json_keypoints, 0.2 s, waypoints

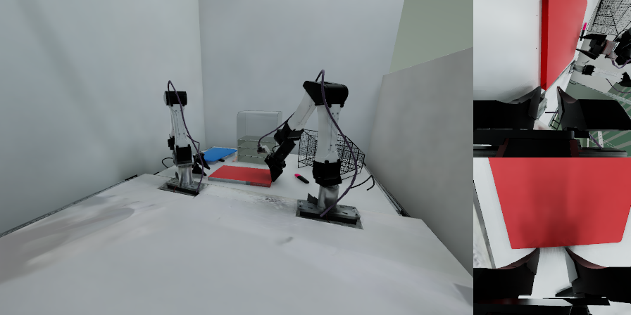R 207 -74 24, -5 52 -85, 100 6 -1, 54. L 126 265 39, 29 -83 -48, 18 -44 88, 33. Camera -700 -224 399, 89 34 -29, 36 -93 0
{"right": {"points": [212.5, -136.0, 126.7, 170.2, -76.3, 24.6, 243.9, -71.6, 23.6]}, "left": {"points": [91.7, 364.4, 96.6, 130.8, 252.9, 62.8, 121.5, 276.4, 16.1]}}

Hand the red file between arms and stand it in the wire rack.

{"right": {"points": [212.5, -136.6, 125.9, 170.3, -76.6, 23.9, 244.5, -72.0, 23.0]}, "left": {"points": [94.9, 360.5, 83.7, 136.1, 249.3, 51.4, 127.2, 272.3, 4.5]}}
